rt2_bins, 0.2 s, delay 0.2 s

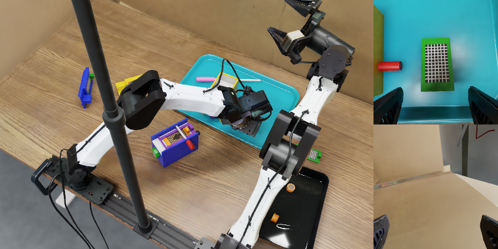R 502 -101 449, 11 98 18, 14 -19 97, 90. L 429 -90 66, 54 0 -84, -1 -100 0, 68. Camera -259 -285 1067, 48 29 -83, 51 -86 -1

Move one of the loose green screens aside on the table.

0 128 128 128 128 128 128 0 134 127 120 128 128 129 62
